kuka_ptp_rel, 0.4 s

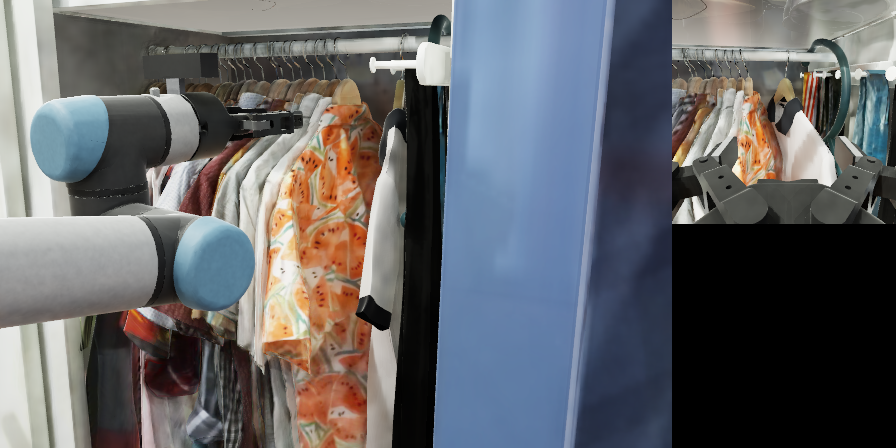R joints -198 -102 109 -189 -82 0, 569 -12 807, 98 -19 3, -19 -98 0, 85. Camera -130 -414 838, 89 40 -21, 40 -91 0

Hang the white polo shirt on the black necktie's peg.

PTP_REL {A1 1.45, A2 16.01, A3 -21.23, A4 7.22, A5 -1.02, A6 -0.12}
